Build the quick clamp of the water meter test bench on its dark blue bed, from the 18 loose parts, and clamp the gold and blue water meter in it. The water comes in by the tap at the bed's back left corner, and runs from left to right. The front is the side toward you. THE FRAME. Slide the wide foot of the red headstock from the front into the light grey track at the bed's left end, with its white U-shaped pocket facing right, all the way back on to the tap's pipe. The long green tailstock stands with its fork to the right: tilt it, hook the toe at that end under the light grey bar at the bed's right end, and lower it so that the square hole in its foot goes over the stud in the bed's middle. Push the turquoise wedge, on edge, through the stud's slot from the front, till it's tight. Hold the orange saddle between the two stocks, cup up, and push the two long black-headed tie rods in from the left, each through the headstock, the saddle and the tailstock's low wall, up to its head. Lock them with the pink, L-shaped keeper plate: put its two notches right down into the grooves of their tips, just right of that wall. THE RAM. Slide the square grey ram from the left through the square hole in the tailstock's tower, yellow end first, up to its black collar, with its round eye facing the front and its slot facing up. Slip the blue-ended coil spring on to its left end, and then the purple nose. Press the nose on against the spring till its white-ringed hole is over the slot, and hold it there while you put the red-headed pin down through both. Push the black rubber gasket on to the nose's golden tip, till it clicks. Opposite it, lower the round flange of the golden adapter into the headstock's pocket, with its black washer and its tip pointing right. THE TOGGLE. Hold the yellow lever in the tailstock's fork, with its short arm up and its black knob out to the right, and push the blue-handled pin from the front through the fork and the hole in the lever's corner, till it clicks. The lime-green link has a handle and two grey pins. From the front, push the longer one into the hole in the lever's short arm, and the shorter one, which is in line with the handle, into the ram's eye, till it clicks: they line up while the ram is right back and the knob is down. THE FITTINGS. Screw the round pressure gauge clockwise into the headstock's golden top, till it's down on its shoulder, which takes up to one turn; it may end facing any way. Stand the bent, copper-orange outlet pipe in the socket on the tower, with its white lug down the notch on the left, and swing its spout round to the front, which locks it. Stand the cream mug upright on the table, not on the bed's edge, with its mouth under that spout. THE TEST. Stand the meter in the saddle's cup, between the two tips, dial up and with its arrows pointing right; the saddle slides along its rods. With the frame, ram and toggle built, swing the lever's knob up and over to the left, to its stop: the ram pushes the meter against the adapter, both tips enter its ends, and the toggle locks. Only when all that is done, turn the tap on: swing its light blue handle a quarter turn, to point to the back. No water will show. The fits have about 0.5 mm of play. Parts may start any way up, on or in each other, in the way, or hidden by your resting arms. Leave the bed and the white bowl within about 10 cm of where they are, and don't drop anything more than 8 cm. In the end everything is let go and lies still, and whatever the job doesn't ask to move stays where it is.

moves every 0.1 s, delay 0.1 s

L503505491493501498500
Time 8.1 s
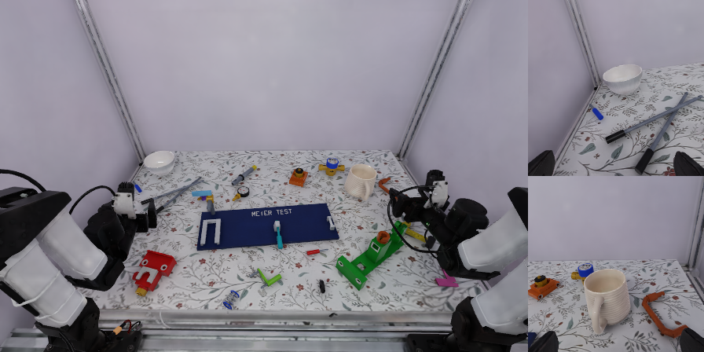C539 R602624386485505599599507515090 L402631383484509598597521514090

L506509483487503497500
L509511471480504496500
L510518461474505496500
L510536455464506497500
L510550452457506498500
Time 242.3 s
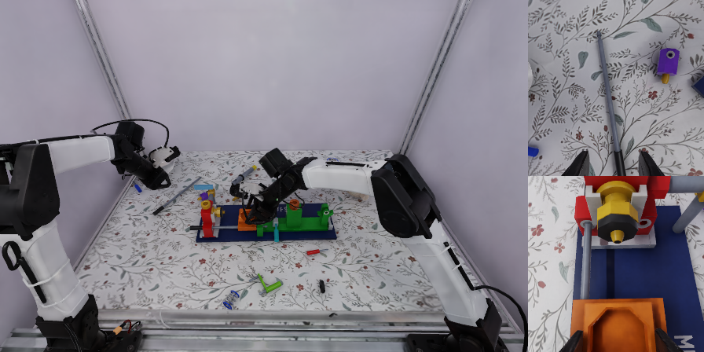C539 R485646381433574501499498600050 L416635408524586545573515433037

L465543453470483506500
L465542453470483507500
L463543456470482507500
L462543458470482506500
L461545459470481506500
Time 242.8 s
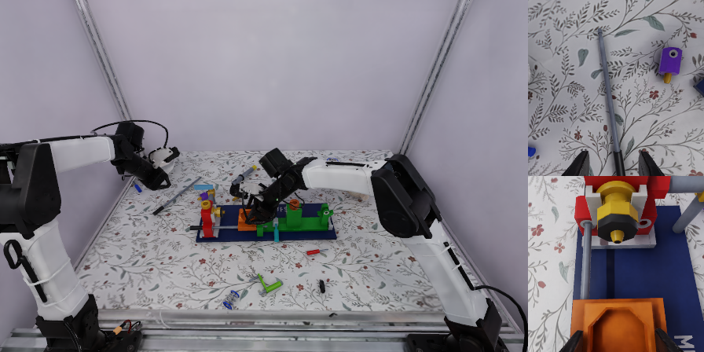C539 R485646381433574501499498600050 L416636409524586545574513435037

L462545456470482506500
L465542454470483506500
L468541454471484506500
L467543454471484506500
L467544452470483507500
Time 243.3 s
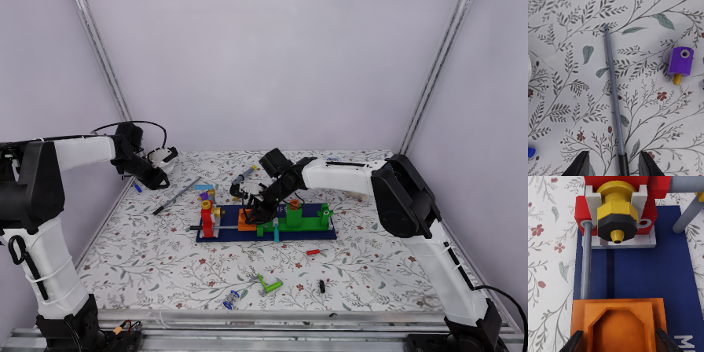C539 R485646381433574501499498600050 L414638411524587544576511436037

L466546453470483507500
L467543452470484507500
L466544453470484507500
L466542453471484507500
L466540453471484507500
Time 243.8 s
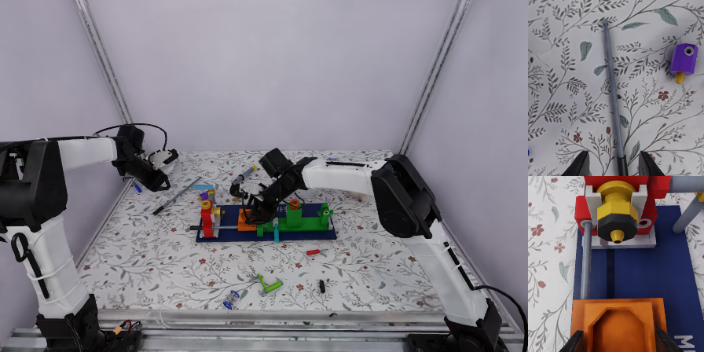C539 R485646381433574501499498600050 L413640411524588542577510437037

L468539452472484507500
L468538452472484507500
L468538451472485507500
L468538451471485507500
L470537450472486507500
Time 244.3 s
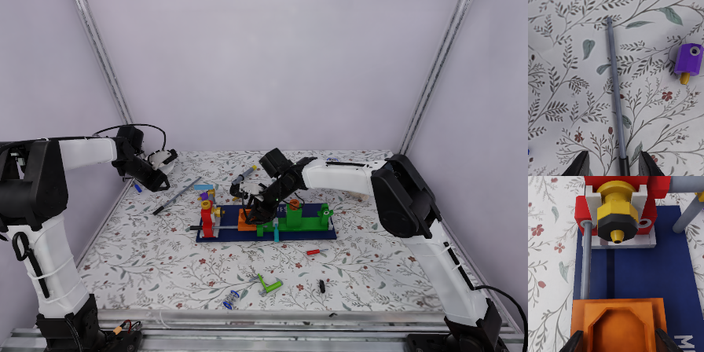C539 R485646381433574501499498600050 L412641411523588542579509439037

L477533451474489507500
L486525455477493507500
L492518460480496506500
L495513466483498504500
L498510471486500503500
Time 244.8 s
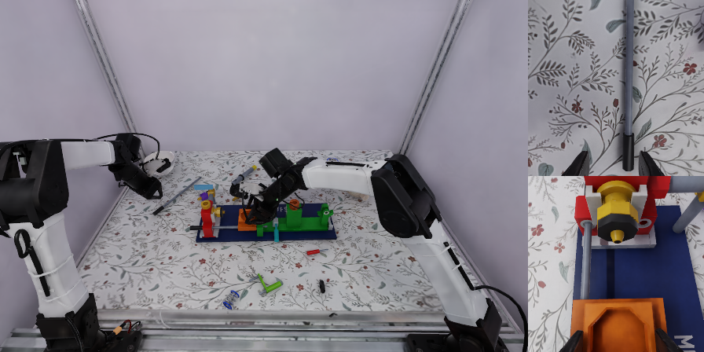C539 R485646381433574501499498600050 L405648406515593532585505447037

L501507476489501501500
L502506481491501500500
L503504485493502500500
L503503489495502499500
L503501494497502499500
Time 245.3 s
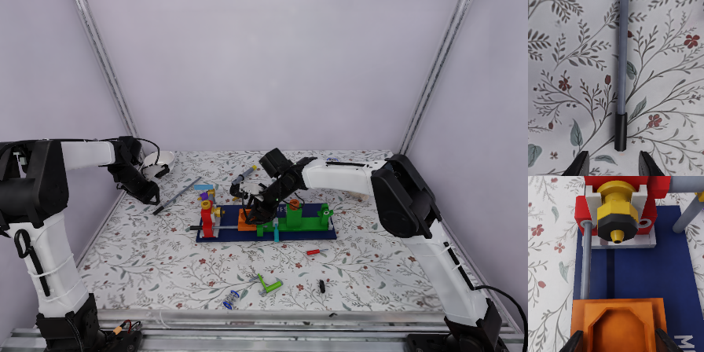C539 R485646381433574501499498600050 L404650400512596523585502448037

L503500498
L503500500
L502499502
L502498503
L502498503
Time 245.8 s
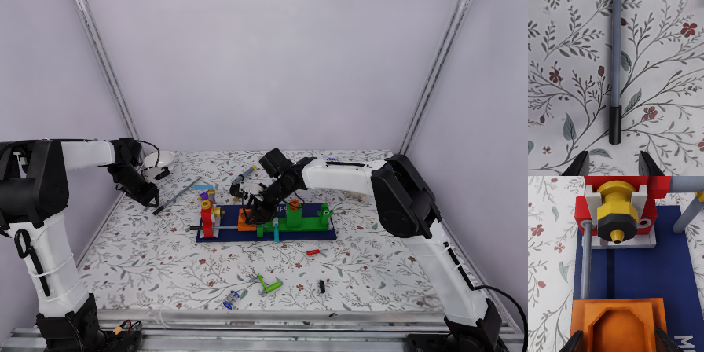C539 R485646381433574501499498600050 L404650398513597521585500448037

L502499503
L501499503
L501499503
L500498503
L500498503
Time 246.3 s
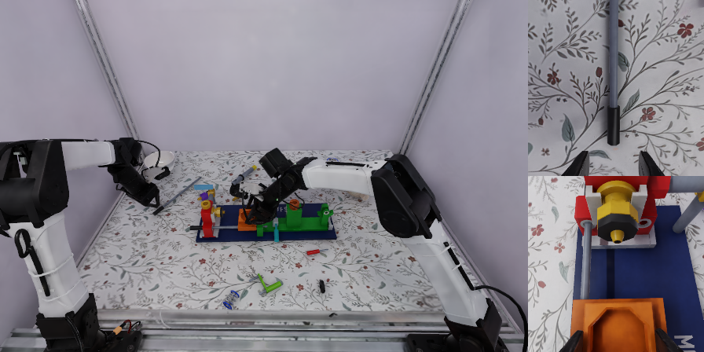C539 R485646381433574501499498600050 L405650398514597520585499447037

L500498503
L501505507503499501500
L502512510504499501500
L501512509504499501500
L501517504
L501518500
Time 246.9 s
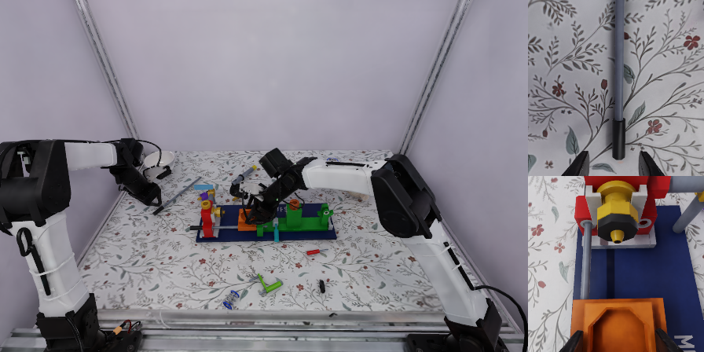C539 R485646381433574501499498600050 L405652401514596524585501447037

L500518499499499501500
L500515498
L499513498
L499511497
L500511497
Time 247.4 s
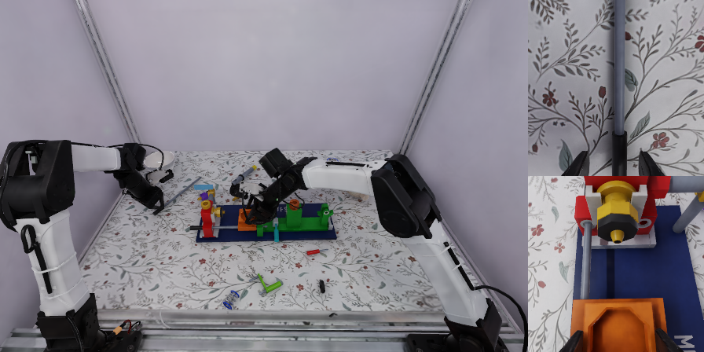C539 R485646381433574501499498600050 L406656402514596525584502446037

L500513495
L500514494497498501500
L500514494497498501500
L499510495497498501500
L499507495
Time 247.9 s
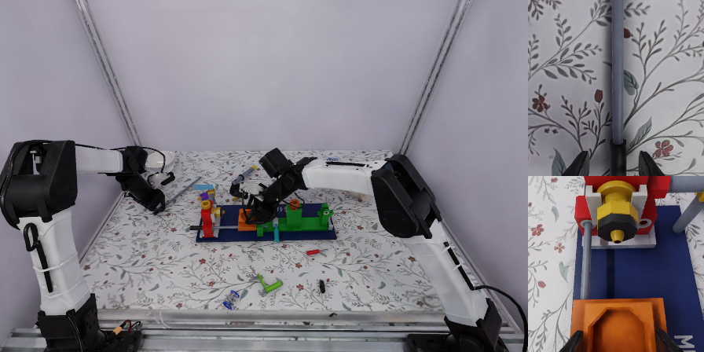C539 R485646381433574501499498600050 L406659402514596524584501446037

L499505495
L499504495
L499504495
L499504495
L498503496
L498501498
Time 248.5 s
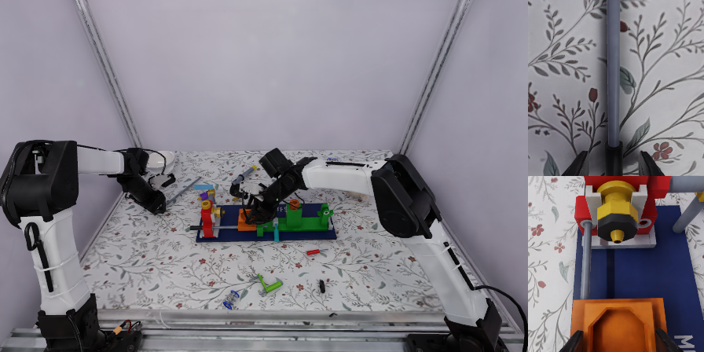C539 R485646381433574501499498600050 L406661401514596522585500447037

L498500500
hold
L500499501501500500464
L501499502501500500464
L501499502501500500479
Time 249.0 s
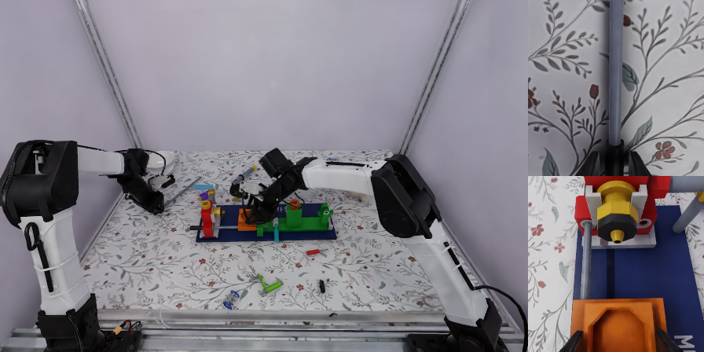C539 R485646381433574501499498600050 L406661401513597522585501448017

L501499502501500500489
L500499501501500500489
L500499501501500500489
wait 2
L499488496500505499490
L498477492499510499490
L494470488499517499490
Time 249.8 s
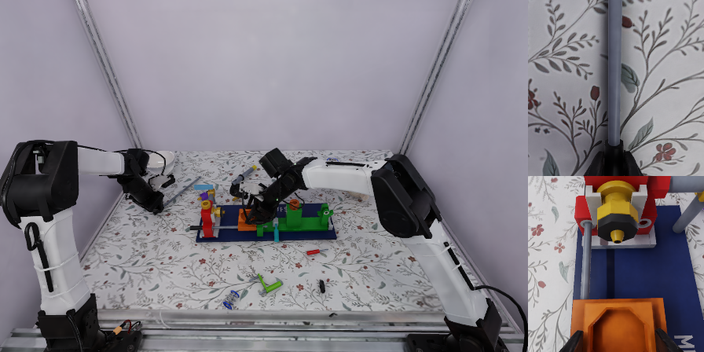C539 R485646381433574501499498600050 L406661401512597523585501447012

L491463485499523499490
L486462485500526499490
L483464487502528498490
L485469487502529498490
L487473487502529497490
